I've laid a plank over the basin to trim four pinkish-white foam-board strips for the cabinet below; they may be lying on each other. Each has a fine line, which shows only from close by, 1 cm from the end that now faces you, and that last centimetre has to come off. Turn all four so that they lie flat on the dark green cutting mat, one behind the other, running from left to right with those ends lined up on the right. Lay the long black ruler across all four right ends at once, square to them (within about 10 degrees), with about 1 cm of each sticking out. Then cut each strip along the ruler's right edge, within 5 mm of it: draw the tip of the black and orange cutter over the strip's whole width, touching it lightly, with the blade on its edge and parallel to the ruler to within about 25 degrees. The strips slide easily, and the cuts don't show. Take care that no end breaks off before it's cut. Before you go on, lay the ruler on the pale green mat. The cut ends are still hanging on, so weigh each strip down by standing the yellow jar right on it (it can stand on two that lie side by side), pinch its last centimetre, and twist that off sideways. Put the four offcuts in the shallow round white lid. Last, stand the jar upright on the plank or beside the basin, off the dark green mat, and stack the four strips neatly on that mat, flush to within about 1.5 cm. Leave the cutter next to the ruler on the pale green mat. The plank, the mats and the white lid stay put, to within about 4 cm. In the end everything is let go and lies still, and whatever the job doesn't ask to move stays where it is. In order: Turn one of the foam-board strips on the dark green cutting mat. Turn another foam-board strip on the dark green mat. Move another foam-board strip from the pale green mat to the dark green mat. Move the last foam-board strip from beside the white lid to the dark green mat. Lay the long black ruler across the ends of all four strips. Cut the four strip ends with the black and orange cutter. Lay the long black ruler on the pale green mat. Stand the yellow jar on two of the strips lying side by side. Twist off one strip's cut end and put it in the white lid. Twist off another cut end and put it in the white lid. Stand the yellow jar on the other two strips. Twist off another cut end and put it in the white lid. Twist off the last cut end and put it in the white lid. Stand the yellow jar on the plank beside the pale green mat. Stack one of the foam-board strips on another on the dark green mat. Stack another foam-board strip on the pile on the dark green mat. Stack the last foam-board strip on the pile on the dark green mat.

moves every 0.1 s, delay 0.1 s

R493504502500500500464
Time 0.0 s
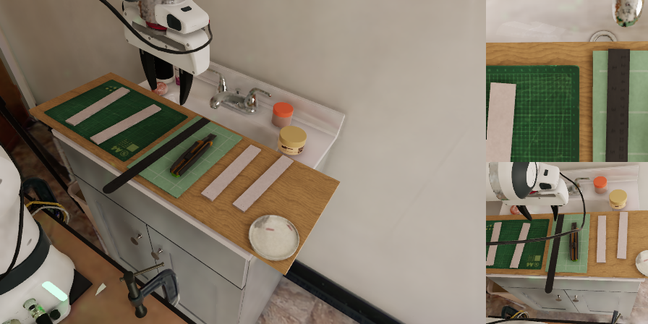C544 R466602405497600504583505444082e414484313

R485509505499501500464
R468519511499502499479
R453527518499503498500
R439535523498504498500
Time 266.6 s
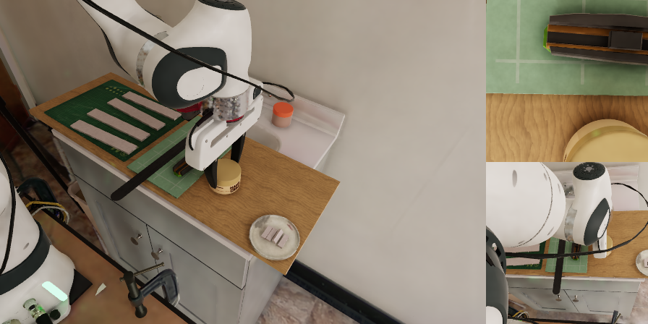C544 R499625367500600499555500584069e426484317

R498499499
R499499499
R499499499
R498499499
R498499499
R498499499
R498499499
R498499499
R498499499500500500515
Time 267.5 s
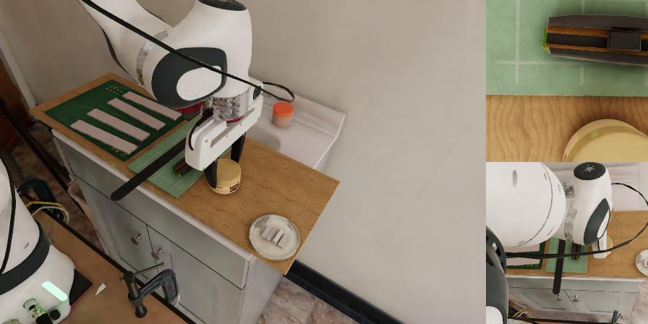C544 R499625367500600500555500584069e426484316

R498499499500500500514
R498499499500500500510
R498499499
R498499499
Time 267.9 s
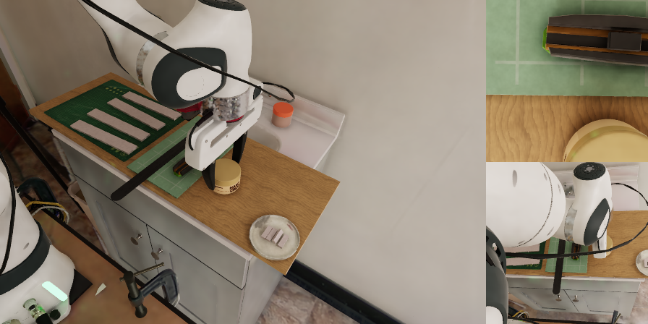C544 R499625367500600500555500584082e426484316

R498499499
R499491499
R499482499
R489470504
R479461508
R457468518
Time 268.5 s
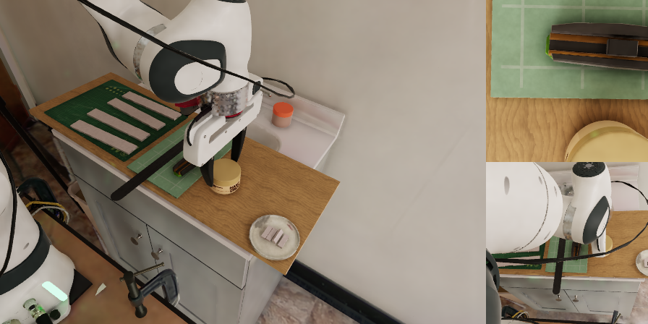C544 R497620368499600500554500584082e422484312

R438479526
R423492531
R417499532
R416501532499502499461
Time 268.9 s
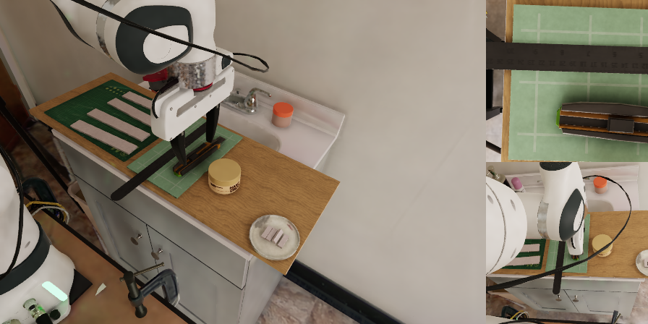C544 R478615377500600500553500585082e413484304

R418500532500502500461
R420499532500500500476
R421498533500499500495
R421498533499498499500
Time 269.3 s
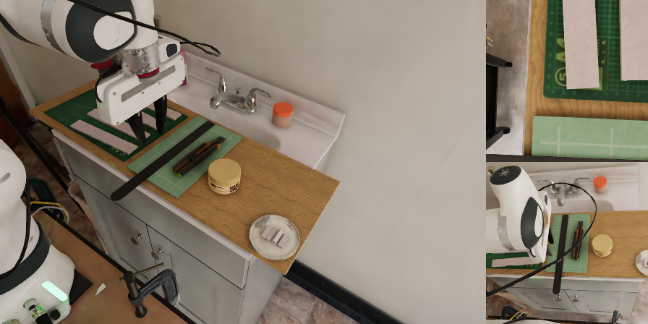C544 R453616387499600501551500586043e409485299

R420499534499497499500
R429502530
R439505527499498500500
R458511523
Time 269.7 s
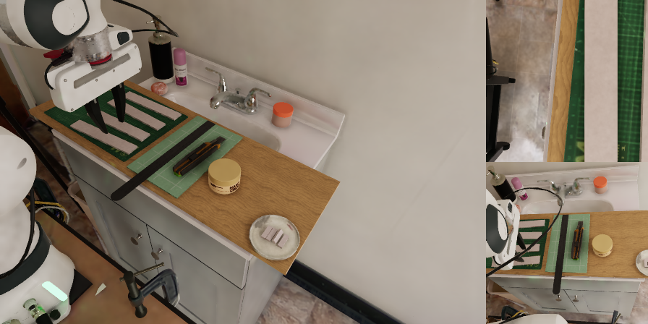C544 R430616394501600501547499589043e408486298

R472517520
R484520517
R490522515498502502500
R492519513498502502500
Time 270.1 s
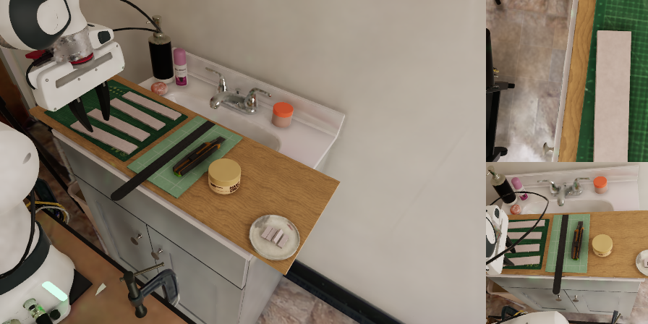C544 R425618396501600501545498589043e409485300

R493516513
R493511513
R494508513
R494506513
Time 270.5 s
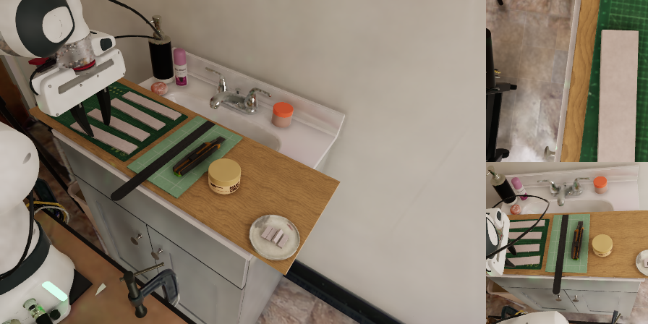C544 R425622396500600500545499589043e410484305

R495505512
R495505512
R495505512
R495506510
